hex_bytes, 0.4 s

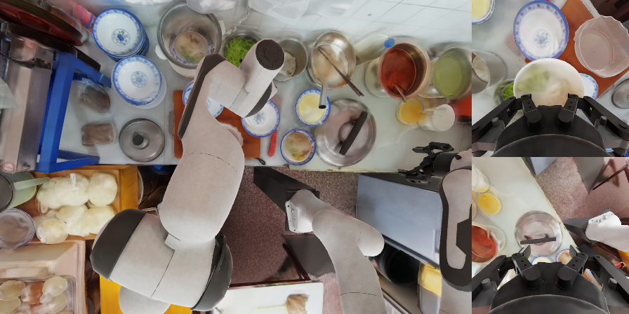R 692 619 -81, 0 100 -1, -59 -1 -80, 85. L 129 782 185, -4 100 1, -76 -2 -65, 63. Camera 969, 14 99 -9, 99 -14 0

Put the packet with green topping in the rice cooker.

800800800800800800004548875754805802963B8B
